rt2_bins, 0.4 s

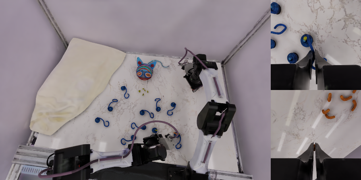R 466 -364 70, 16 -11 -98, 43 -89 17, 3. L 181 -130 39, 61 -47 -63, -78 -49 -39, 5. Camera 54 -30 864, 44 2 -90, 6 -100 1

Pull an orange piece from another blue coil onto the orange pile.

0 151 101 107 126 118 128 255 128 128 128 128 128 128 255
